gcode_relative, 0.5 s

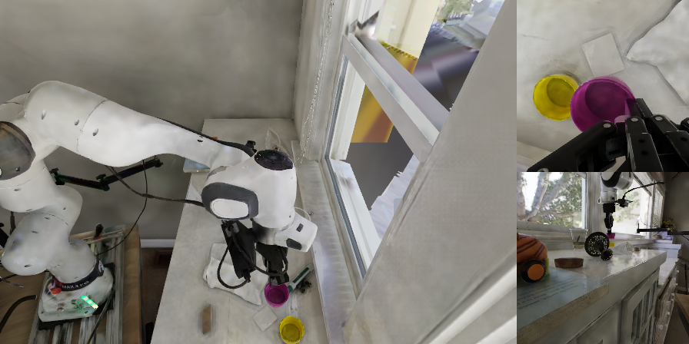R 518 -303 102, -3 -15 -99, 0 99 -15, 4. Camera 375 -617 753, 24 71 -66, 95 -32 0

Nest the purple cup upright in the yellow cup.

G91 G1 X2.8 Y-15.8 Z-8.2 A0.0 B0.0 C-2.2 S0.5
